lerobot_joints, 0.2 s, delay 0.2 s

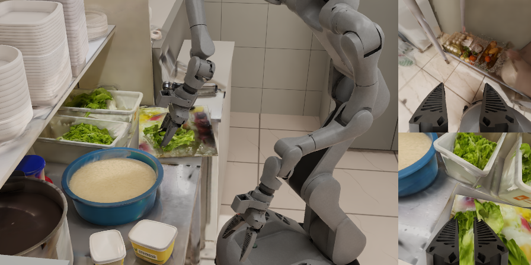R joints 59 -24 -146 -113 160 16 -50, 544 -168 53, 40 -19 -90, -15 -98 14, 47. L joints 67 0 -1 -101 0 55 1, 436 241 -191, 48 2 -88, 2 -100 -1, 119. Base. Camera 1094 1432 1101, -35 -78 -52, -91 40 0
{"right_j1.pos": 59.2, "right_j2.pos": -23.6, "right_j3.pos": -145.9, "right_j4.pos": -113.3, "right_j5.pos": 160.3, "right_j6.pos": 16.3, "right_j7.pos": -50.1, "right_grip.pos": 39, "left_j1.pos": 67.0, "left_j2.pos": -0.4, "left_j3.pos": -0.9, "left_j4.pos": -101.0, "left_j5.pos": 0.2, "left_j6.pos": 55.2, "left_j7.pos": 0.9, "left_grip.pos": 99, "forward.pos": 0.0, "left.pos": 0.0, "turn_left.pos": 0.0}

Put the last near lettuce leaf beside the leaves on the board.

{"right_j1.pos": 58.8, "right_j2.pos": -23.5, "right_j3.pos": -146.3, "right_j4.pos": -113.3, "right_j5.pos": 159.9, "right_j6.pos": 16.6, "right_j7.pos": -50.0, "right_grip.pos": 51, "left_j1.pos": 67.0, "left_j2.pos": -0.4, "left_j3.pos": -0.9, "left_j4.pos": -101.0, "left_j5.pos": 0.2, "left_j6.pos": 55.2, "left_j7.pos": 0.9, "left_grip.pos": 99, "forward.pos": 0.0, "left.pos": 0.0, "turn_left.pos": 0.0}
